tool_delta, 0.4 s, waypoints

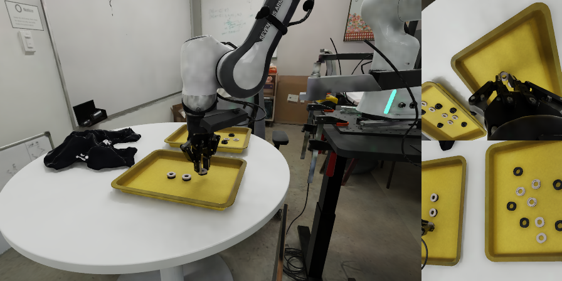R -27 300 570, 1 100 0, -72 1 -69, 23. Camera 342, 0 36 93, 100 1 0

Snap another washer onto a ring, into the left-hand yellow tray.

R507510518499499501477
